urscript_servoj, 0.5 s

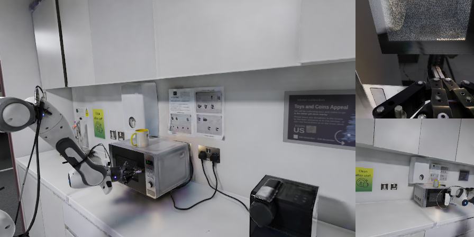R joints 9 2 0 -140 -145 132 -109, 638 17 149, 95 -28 -15, 14 -7 99, 0. Camera -82 -803 580, 79 59 -14, 60 -80 -4
servoj([0.1534, 0.0397, -0.0007, -2.4464, -2.5379, 2.2956, -1.8953])
rq_move(255)

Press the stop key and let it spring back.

servoj([0.1416, -0.0022, -0.0138, -2.5813, -2.6222, 2.1698, -1.8223])
rq_move(254)
